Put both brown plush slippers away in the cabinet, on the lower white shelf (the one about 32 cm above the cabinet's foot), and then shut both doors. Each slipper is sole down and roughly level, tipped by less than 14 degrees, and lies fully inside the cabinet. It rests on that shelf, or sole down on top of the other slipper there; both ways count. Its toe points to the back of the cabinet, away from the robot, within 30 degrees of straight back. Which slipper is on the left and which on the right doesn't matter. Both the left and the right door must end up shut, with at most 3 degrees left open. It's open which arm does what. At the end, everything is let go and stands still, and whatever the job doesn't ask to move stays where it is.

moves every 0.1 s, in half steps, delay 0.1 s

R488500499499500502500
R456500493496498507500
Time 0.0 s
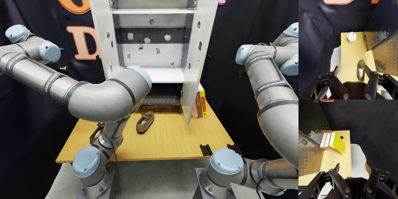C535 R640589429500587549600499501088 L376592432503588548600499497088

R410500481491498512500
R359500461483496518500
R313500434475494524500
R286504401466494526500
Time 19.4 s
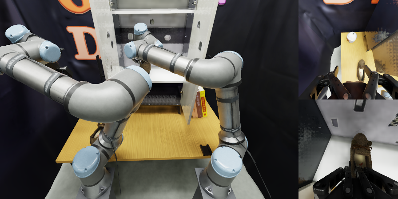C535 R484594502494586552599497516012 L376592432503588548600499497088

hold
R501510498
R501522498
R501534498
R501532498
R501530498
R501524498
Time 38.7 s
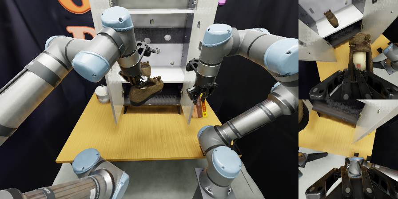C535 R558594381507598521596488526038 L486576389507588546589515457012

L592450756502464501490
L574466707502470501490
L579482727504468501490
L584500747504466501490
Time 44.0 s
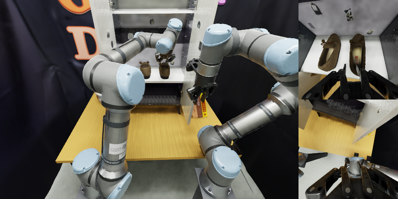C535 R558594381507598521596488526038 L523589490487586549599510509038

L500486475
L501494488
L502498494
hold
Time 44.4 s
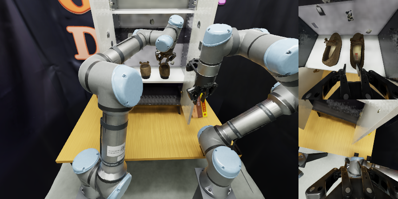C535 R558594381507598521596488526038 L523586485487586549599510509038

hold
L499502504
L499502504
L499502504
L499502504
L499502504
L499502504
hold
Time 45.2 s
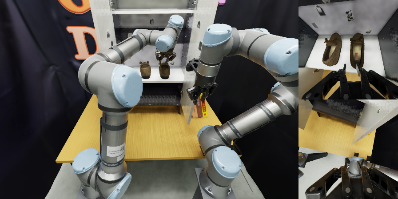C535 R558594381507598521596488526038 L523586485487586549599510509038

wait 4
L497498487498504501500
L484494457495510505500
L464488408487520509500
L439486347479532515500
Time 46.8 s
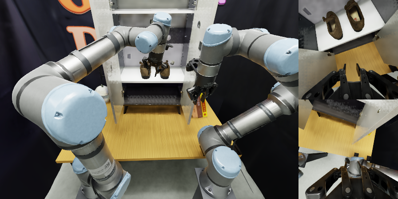C535 R558594381507598521596488526038 L503586436488594533592523468038

L398576256469552515500
L427560322477538510500
L418580301475544510500
L414594291473548509500
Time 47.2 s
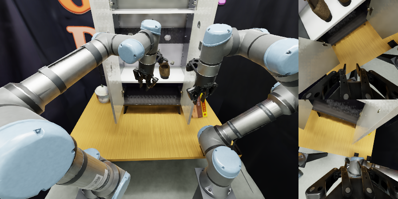C535 R558594381507598521596488526038 L490595406488597523581523446038

L414606285471550509500
L421606304473546507500
L439588347480536505500
L458562398487524503500
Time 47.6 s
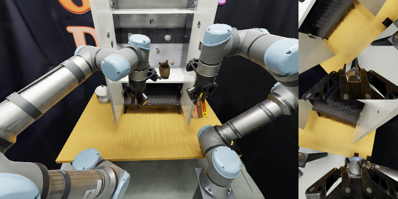C535 R558594381507598521596488526038 L481605385489598515569519430038

L476538440491514502500
L488520468496508501500
L494510484
L496506491
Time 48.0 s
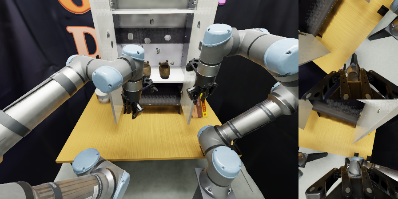C535 R558594381507598521596488526038 L478611376489599512563516424038

L497504495
L499504496
hold
hold
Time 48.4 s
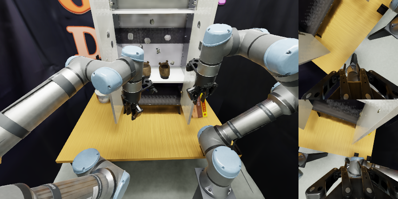C535 R558594381507598521596488526038 L477611375489599512563516424038

hold
hold
hold
R505494497498500499486 L489492501498498501494
R510490494496502501486 L479486501498498501494
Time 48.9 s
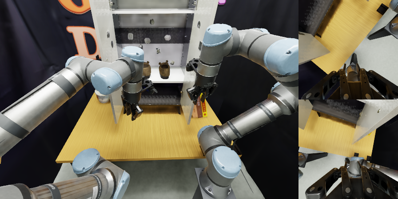C535 R558594381507598521596488526038 L477611375489599512563516424038

R515486489491504502486 L469480500496498501494
R518482488489504503490 L463474499496498501490
R518482486489504503495 L459472498494498500500
R519482484489504503500 L459472498493496502500
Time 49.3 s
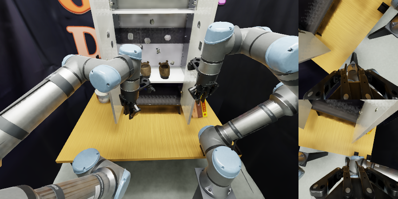C535 R560593380506598517596489525024 L474609374488599510563515424032

R519480484489504503500 L457472497493496502500
R518482486489504503500 L464474497495496503500
R535464484483504508485 L433456495491494504500
R553446481478506513485 L405438492486492505500
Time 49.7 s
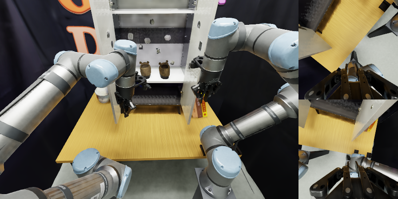C535 R563590379505599513597492524024 L469606374487599507564514425028

R564426494482500520477 L376422490482490506491
R570412510487492526477 L358410488478488507491
R555424519496490524486 L377422486482490506485
R540442523503488519491 L402436487484492504485
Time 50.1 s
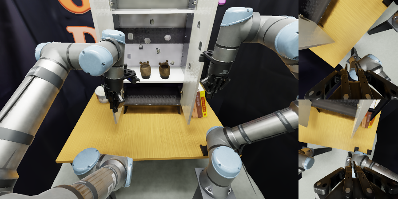C535 R569583378499600506597500524006 L456598374485599500567510426026

R525458521507490514500 L426452489489494503490
R517470521507492512500 L442462491491496502494
R511476520508492510500 L450466493493496502500
R509480519508492508500 L454468494493496502500
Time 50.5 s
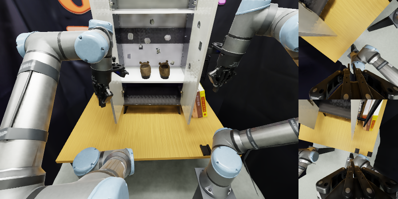C535 R574577381491599507596507529000 L445591372483598493569507428013

R509480519508492508500 L456470495493496502500
R508484519507492506500 L462474496493496502500
R506484518507494506500 L461474498493496502494
R506484518507494506500 L461474498494496500494
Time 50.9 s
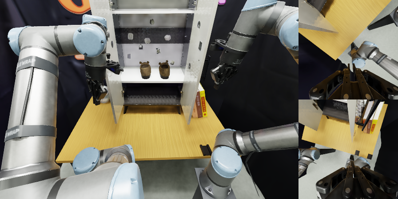C535 R575575383488599510594509532000 L440588372482598491570506429013

R506484518509494506500 L459474498494498500494
R506484518508492508500 L457472497494498500490
R505484520508492508500 L457472497494498500500
R505484520508492508500 L457472497493496502500
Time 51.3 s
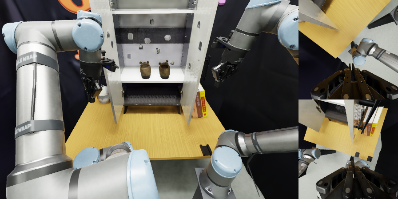C535 R575574385485598512593510534000 L436585371482598488571504429007

R505484520509492506500 L457472497493496502500
R506486518509494506500 L461476498495496503500
R506486518509494506500 L462474502496498499500
R506486518509492506500 L464472505
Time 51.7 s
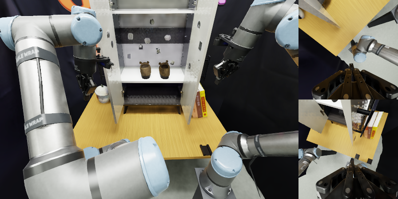C535 R576572387481597516592512538000 L431582371482597485572503430004

R506486518509492506500 L464470509
R506486518509492506500 L464468511499500496497
R505486520509492506500 L464468511500500494497
R505486520509492506500 L464468511500500494497
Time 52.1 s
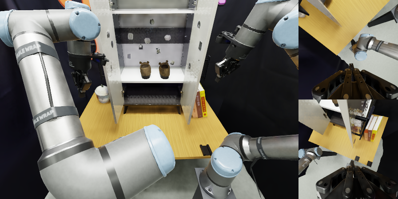C535 R577570389479596518590512541000 L427579372483597485572502430004

R505486520509492506500 L463468513500500494497
R504488518507494506500 L468472510
R506486518507492506500 L473472518503500490500
R507486520509492506500 L479470524505502487500
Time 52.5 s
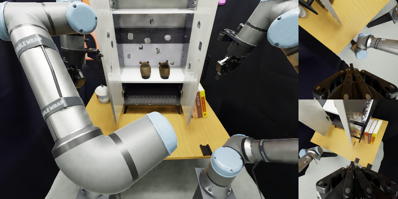C535 R578568392475595521588513545000 L423575373485598485572500430001

R507484522508492508500 L482470528508504484500
R508482525510490509500 L485468533509504482500
R508480525510490509500 L487468536511506482500
R508480523510490509500 L487470534511506482500
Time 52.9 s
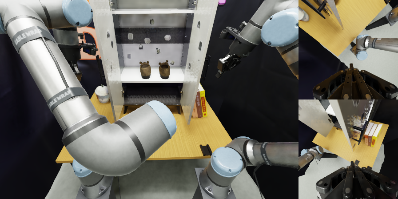C535 R579567394472593523587514548000 L421572376491599488571498430001

R508478525512490509500 L490470537511506482500
R509478527512490509500 L494472540511506480500
R509476529514488510500 L498472541514506479500
R510476532514488510500 L499472543514506477500
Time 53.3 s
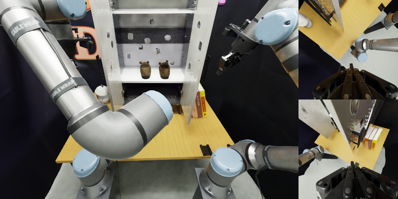C535 R580564397467591526584515553000 L420568381499600493569495427001

R509476529514488510500 L500476539514506479500
R509476529514488510500 L500474539514508479500
R509476529513488512500 L500474541516508479500
R511474530513488512500 L500474541516508477500
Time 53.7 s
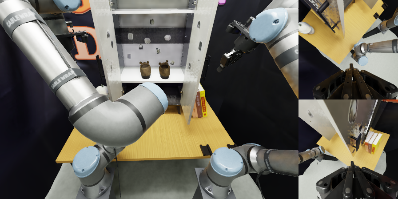C535 R581562400462588529581516557000 L420565386507600498566494425001

R511474530513488512500 L499474543516508477500
R509476527512490509500 L500476539514506479500
R509476527512490509500 L500474539514506479500
R509476529514490510500 L500474539514506479500
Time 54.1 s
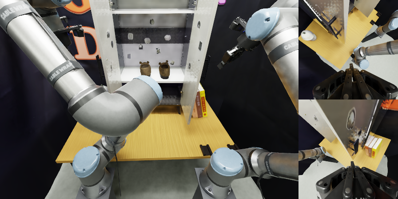C535 R582559403457585531577516562000 L420563391516599504563493423001

R511474530514488510500 L501474542516508477500
R510474532513488512500 L501472542516508477500
R511476530514488510500 L500476539514506479500
R511474530514488510500 L500474539514506479500
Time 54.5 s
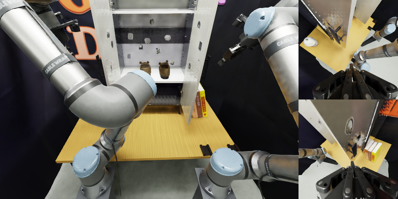C535 R583556407452581534573516566000 L421560395525596509560492421001

R511474530514488510500 L500474539514506479500
R511474530514488510500 L500474541516508479500
R510472532513488512500 L500472541516508477500
R509476527512490509500 L500474539514506479500
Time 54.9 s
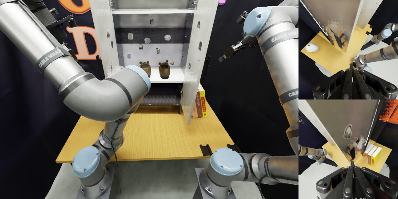C535 R584554410447577535569515571000 L421557400534593514557491418001

R509466537517486513500 L501466552520510472500
R506458547523480516500 L503456567524512465500
R500448556525476521500 L507446583530514456500
R494440563529474524500 L513436592534516451500
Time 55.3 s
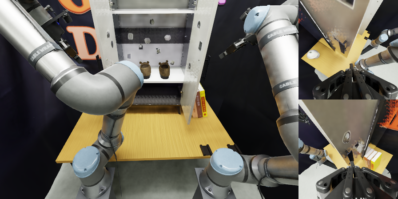C535 R585550414441572537564514575000 L421553406545587519553491415001

R490446555525476521500 L515442585530514456500
R488454546522482518500 L515450570526510463500
R486462538519484513500 L516458558520508470500
R486466531515488512500 L516464550517508475500
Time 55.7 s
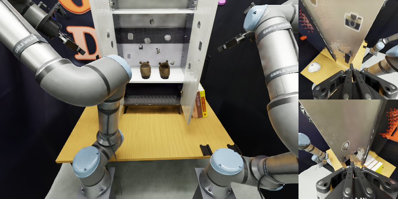C535 R584544421431562537555511583000 L423546416561574526546493412001

R485470527514488510500 L516468543514508479500
R486474521512490509500 L513472537513506483500
R485476519513490507500 L516474535513506483500
R485476519511492507500 L516474533513506483500
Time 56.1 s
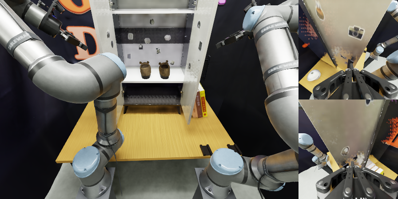C535 R583540424427557537550509586000 L425542421569567528543494410001

R482476520511492507500 L520474534513506483500
R480474520510490509500 L519472536513506483500
R478474521512490509500 L521472537513506483500
R478474519512490509500 L521472537511506482500
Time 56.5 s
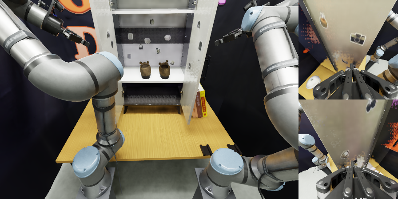C535 R580537427423552537547506588000 L428539426575559530540496408001

R478476519512490509500 L522472535511506482500
R477476519510490509500 L522472535511506482500
R477476519510490509500 L522472535513506483500
R477476519510490509500 L522472535513506483500
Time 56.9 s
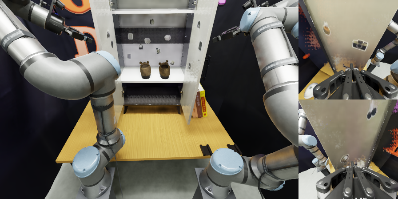C535 R578535429420548536543504590000 L430536430579553530537497407001

R477476519511490507500 L523472537513506483500
R475476518511490507500 L523470537513504483500
R479480515509492506500 L517478529510504486500
R475486510507496504500 L524484519506502491500
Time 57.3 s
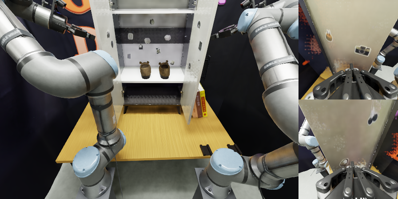C535 R575532431417544535540502592000 L433533434584545531535499406001

R469492506 L530490510503502495500
R464496505 L538494504
R460500502 L543498501
R456500501500504500500 L548498498500496500500
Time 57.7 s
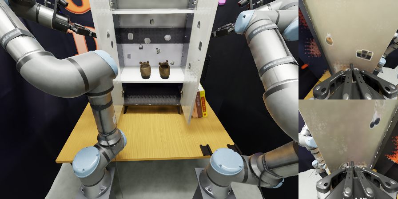C535 R572531432416542535538500592000 L436531436585542531534500406001

R454500500500508500500 L548500498500492500500
R452500500500512500500 L548500498500488500500
R451500499500514500500 L548500498500486500500
R451500499500514500500 L549500496500484500500
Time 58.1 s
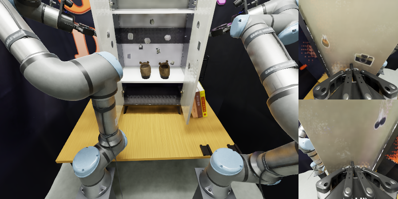C535 R566531432418542538541500591000 L443531435584542534537500407001

R457500499500514500500 L544500497502486501500
R456500501499514502500 L544500499502486501500
R456500503499514502500 L543498503502486501500
R455500505499516502500 L544498505500484500500
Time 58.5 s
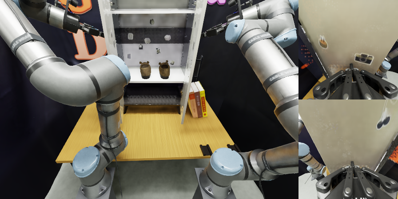C535 R560531432420542542547500588000 L448531435582542539543500410001

R453498506500516500500 L546498506500484500500
R452498508500516500500 L548500506500484500500
R457498507500514500500 L544500505500486500500
R458498510500514500500 L544500507500486500500
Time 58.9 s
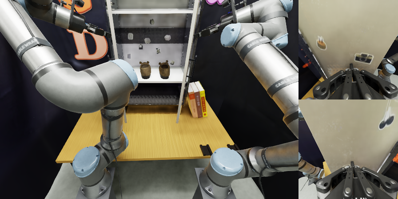C535 R555531433423543547552500585000 L454531436579542544549500413001

R458500512500514500500 L543500511500486500500
R457500516500516500500 L544498514500484500500
R456500517502516501500 L545498516500484500500
R454500519502516501500 L545498516502484501500
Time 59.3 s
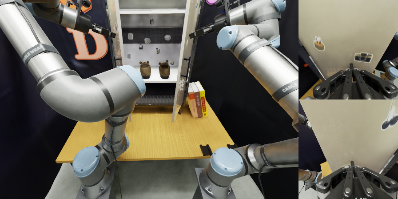C535 R550531435426543552558500582000 L459531437576542549554500416001

R459500516502514501500 L542498515502486499500
R460500518499514502500 L541498517502486499500
R461500521499514502500 L541498519501484498500
R461500523499516502500 L540498521500484500500
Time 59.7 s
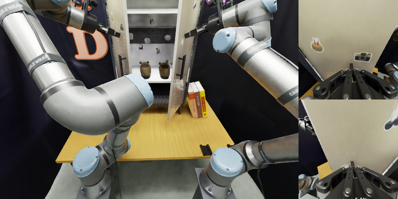C535 R545531437429542556562500579000 L463531439573542553559500419001

R460500525500516500500 L541498523500484500500
R458500526500516500500 L541498523500484500500
R463500523500514500500 L538498520502486501500
R464500526500514500500 L538498522502486501500
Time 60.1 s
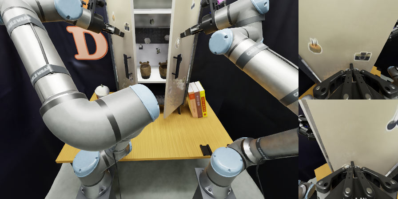C535 R541531440433542561567500574000 L468531442570542558564500423001

R466500528500516500500 L537498526502486501500
R465500532500516500500 L536500528500484500500
R464500534500516500500 L537498530500484500500
R464498534500518500500 L537498532500482500500
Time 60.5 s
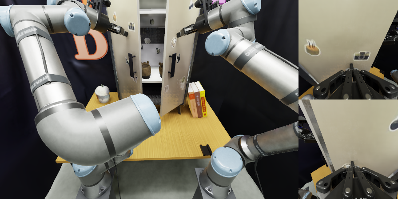C535 R536531443437543565572500569000 L473531445565542563569500428001

R470498529500514500500 L530498527501486498500
R472498530500514500500 L530498528501486498500
R473498532502514501500 L527500532501486498500
R474496537502516501500 L526500536500484500500
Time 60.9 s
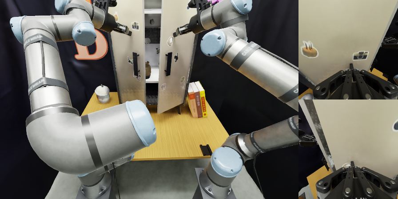C535 R532531447442543569576500565000 L477531449562542567573500432001

R473496539502516501500 L527502540500484500500
R473496540500516500500 L526500542500482500500
R476498535499514502500 L524500535500484500500
R478498536499514502500 L521500537500484500500
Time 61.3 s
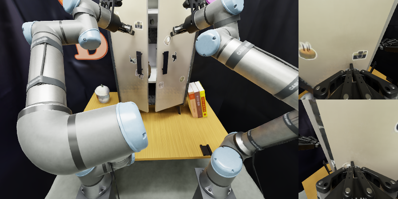C535 R529531452446543573580500559000 L480531453557542570578500437001

R480498538499514502500 L521500539502484501500
R481498541500516500500 L520500542502484501500
R480498544500516500500 L519502544500484500500
R480498544500516500500 L519502546500484500500
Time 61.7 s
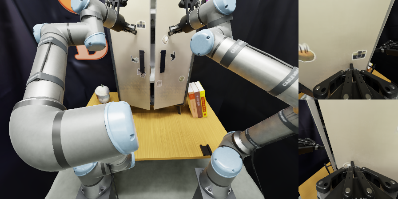C535 R527531456451543576584500554000 L483531457552542574582500442001

R484498539502514501500 L517500539500486500500
R485498540502514501500 L514498541500486500500
R485496542502514501500 L514498543500486500500
R489496534500512500500 L510498534500488500500
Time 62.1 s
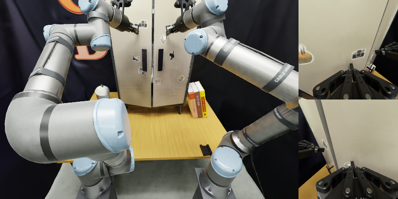C535 R525531461456542579587500549000 L485531462548542577585500447001

R489496532500512500500 L510498534502488501500
R492498531500512500500 L508498533502488501500
R493498527500510500500 L507498529502490501500
R495500526500508500500 L506498526500492500500
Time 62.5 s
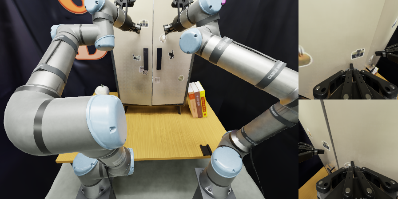C535 R524531465460542581589500545000 L486531466544542579587500452001

R498488508 L500486508
R503476490 L496474493
R510446461500502500540 L487446463500498500540
R515422436500502500540 L479422437500498500540
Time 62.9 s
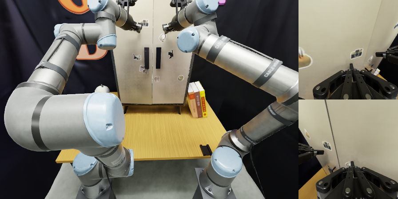C535 R524530466461542582590500543000 L486530467542542580588500453001

R522402417500502500540 L474402419502498501540
R524392407500500500540 L470392407502500501540
R520414425500500500540 L478414426502500501540
R516440448499500502540 L485440448500500500540
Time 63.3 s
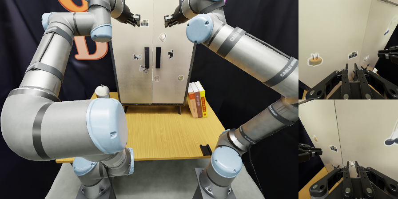C535 R526518456462543582591500542039 L483519458542542580589500454040

R510466470499500502540 L492464469500500500540
R506482485499500502540 L496482484500500500540
R502490492500500500540 L496490493500500500540
R501494496502500501527 L497494495500500500530
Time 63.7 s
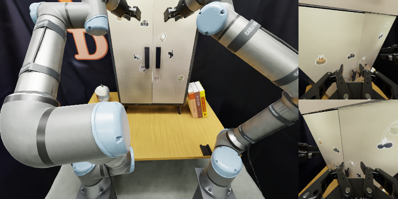C535 R527514453462543582591500542075 L482515454542542580589500454074

R501496498502500501513 L499496498500500500514
R500500500502500501508 L498498499500500500507
L500500500500500500505
R499504502
